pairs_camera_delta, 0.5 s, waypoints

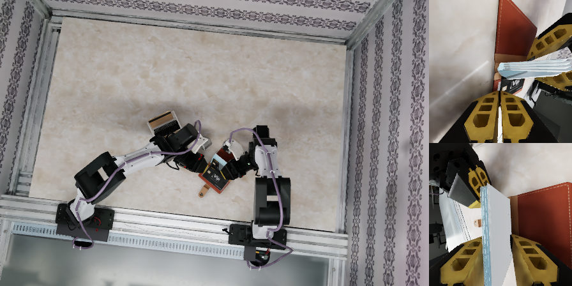R 42 98 1422, -66 31 68, 54 -42 72, 30. L -38 93 1440, 62 45 64, 62 22 -76, 0. Camera 1451, 0 -18 -98

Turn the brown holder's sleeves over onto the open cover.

R: position x=-3 y=-7 z=-3 rotation rx=+0.7 ry=-0.8 rz=+0.1 grip=-1 | L: position x=-3 y=+2 z=+6 rotation rx=-0.5 ry=-1.5 rz=+0.3
